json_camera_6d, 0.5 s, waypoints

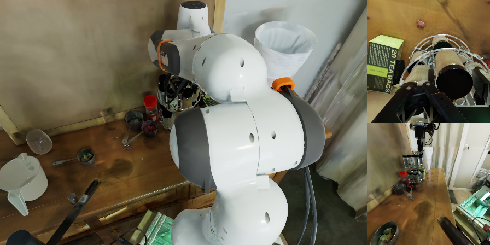R 15 -109 955, -4 61 79, -85 39 -35, 53. Camera 898, 2 -63 -78
{"arm": {"position": [0.015, -0.109, 0.955], "rotation": [0.523, 0.689, -0.502, -0.851, 0.393, -0.348], "gripper": 0.053}}

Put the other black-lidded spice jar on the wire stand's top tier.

{"arm": {"position": [0.020, -0.143, 0.893], "rotation": [0.523, 0.689, -0.502, -0.851, 0.393, -0.348], "gripper": 0.053}}
